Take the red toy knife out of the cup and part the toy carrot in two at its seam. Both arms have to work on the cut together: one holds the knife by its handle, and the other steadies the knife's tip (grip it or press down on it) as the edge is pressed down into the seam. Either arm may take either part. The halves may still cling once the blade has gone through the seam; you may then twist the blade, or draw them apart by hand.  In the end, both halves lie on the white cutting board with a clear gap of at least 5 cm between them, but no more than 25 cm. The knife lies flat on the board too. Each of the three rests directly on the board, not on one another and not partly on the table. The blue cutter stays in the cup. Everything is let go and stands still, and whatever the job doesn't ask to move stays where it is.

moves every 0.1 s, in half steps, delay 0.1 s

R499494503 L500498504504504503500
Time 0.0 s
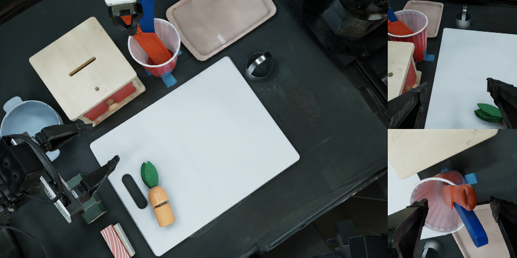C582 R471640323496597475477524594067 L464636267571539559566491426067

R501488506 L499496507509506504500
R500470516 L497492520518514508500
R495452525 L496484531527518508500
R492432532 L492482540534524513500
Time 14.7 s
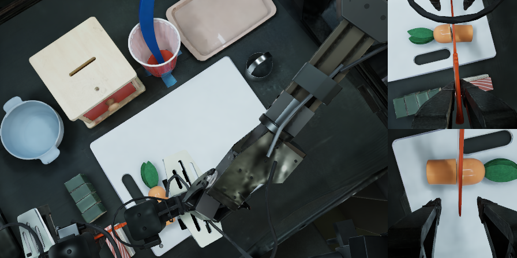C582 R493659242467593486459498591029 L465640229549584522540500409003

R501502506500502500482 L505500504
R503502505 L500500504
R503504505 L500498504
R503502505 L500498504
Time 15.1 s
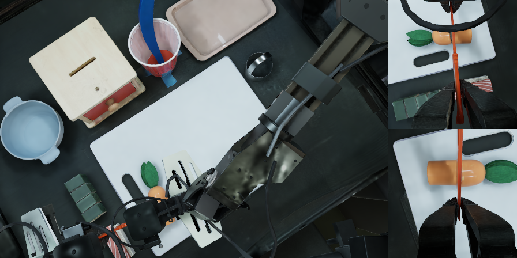C582 R492659242466593486459499591002 L466640229549584522540500408003

R503502505 L500498504
R503502505 L500500504
R502500504
R504500503
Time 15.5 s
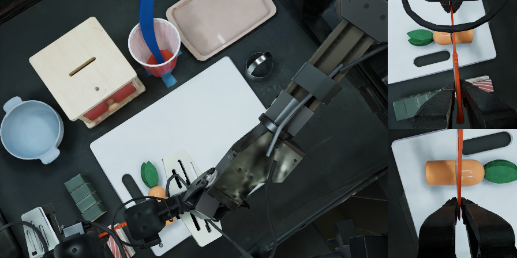C582 R492660242466593486459498591002 L466641229549584522540500408003

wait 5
R501508502 L498508501
R501516502 L498514501
R500520500 L499518498
R500524500 L499524498
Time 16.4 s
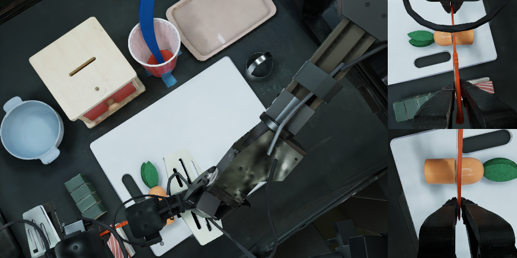C582 R493660242466593486459498591002 L466641230549584522541500409003

R497526499 L496526497
R496528500 L495528498
R495530498 L495528498
R495530498 L494528497
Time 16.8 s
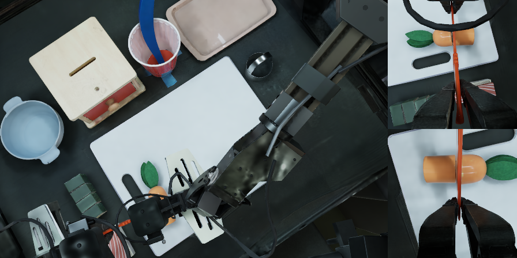C582 R493663242467593486459499591002 L467644230550584522541500409003

R496530500 L492528498
R495528498 L494528497
R496532500 L494528497
R493532499 L494530497
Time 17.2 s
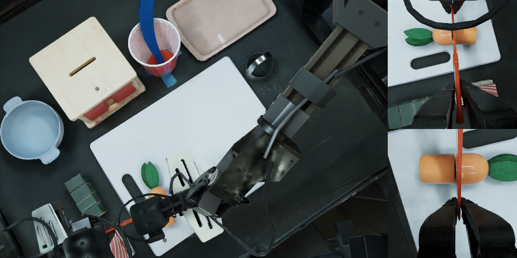C582 R493666242467593486459499591002 L467647230550584522541500409003

R494532501 L492528498
R494528501 L492528498
R494524501 L492522498
R494522501 L492520498
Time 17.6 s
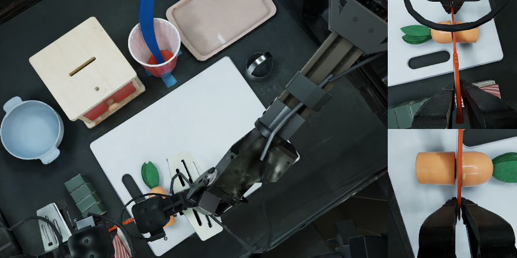C582 R493670242467593486459499591002 L467650230550584522541500409003

R494522501 L492522498
R494526501 L492522498
R494526501 L492524498
R494522501 L492518498
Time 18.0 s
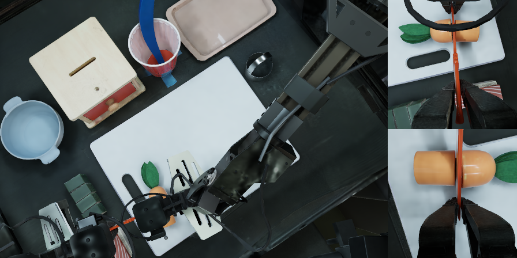C582 R493671242467593486459499591002 L467652230550583522541500409003

R500500500 L500500500500500500498
hold
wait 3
R498496501492500498499 L496498505494500497498
R498492501486500494499 L494496510488500495498
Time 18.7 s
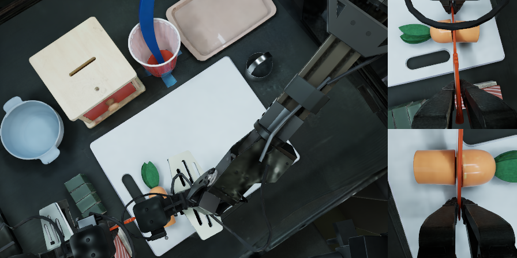C582 R494671242467593486459499591002 L467652230551583522541499409003

R497494504482500492499 L491498514482498492498
R496494502479500491499 L490500515479498491498
R496494502477500492499 L488502516476498490498
R496494502477500492499 L490502515476496488498
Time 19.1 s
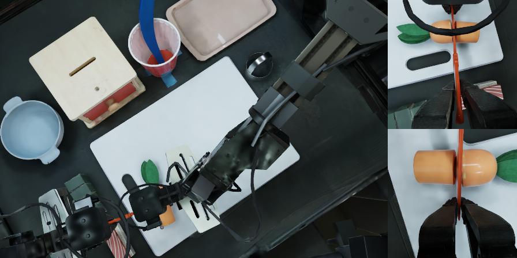C582 R494671243472593477460510591002 L466652233554583513539489409003

R496494500476500490499 L489504513476494488498
R497496499476500490499 L488506511476494488498
R491494514484502495499 L485504522482494492498
R486492528492502498499 L480500531489496497498
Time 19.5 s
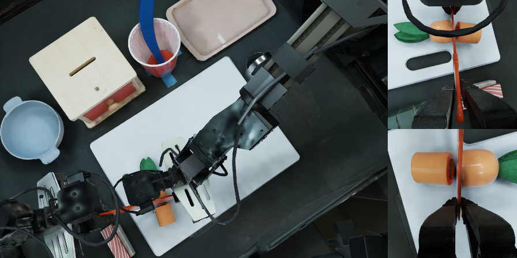C582 R493671244477591465460524589002 L464652236559581503538476411003

R481492540 L476500540493496499498
R481494540 L478502539496496500498
R485494535 L480502535
R490494524 L485502524
